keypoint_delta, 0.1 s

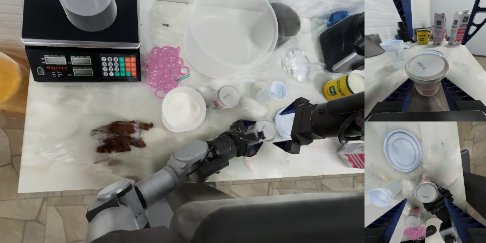R 430 572 89, 0 100 0, -32 0 -95, 101. L 416 667 91, 91 17 37, 38 0 -93, 67. Camera 700, 18 97 17, 98 -18 0

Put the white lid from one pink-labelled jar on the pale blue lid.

R488500500508500502493500498 L500500500484500538515500462
